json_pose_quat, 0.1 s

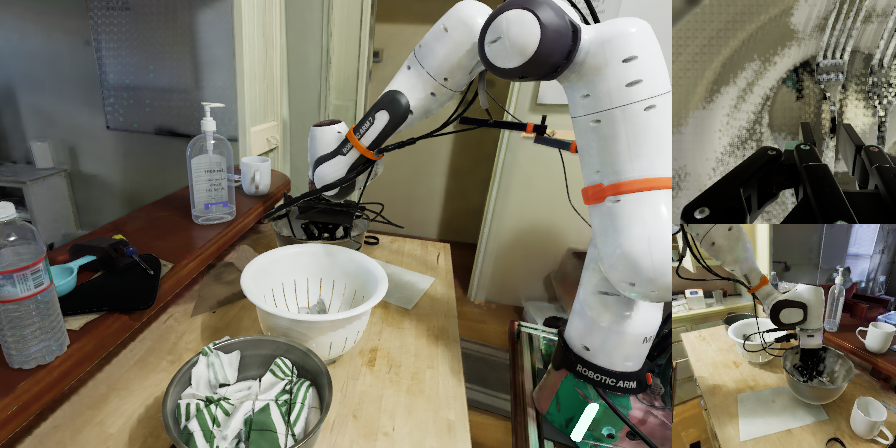R 578 -204 53, 2 -12 -99, 97 23 -1, 26. Camera 221 636 511, 34 -86 -38, -92 -39 5
{"arm": {"position": [0.578, -0.204, 0.053], "rotation": [0.045, 0.619, 0.783, -0.043], "gripper": 0.026}}

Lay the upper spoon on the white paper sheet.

{"arm": {"position": [0.578, -0.203, 0.055], "rotation": [0.045, 0.619, 0.783, -0.042]}}
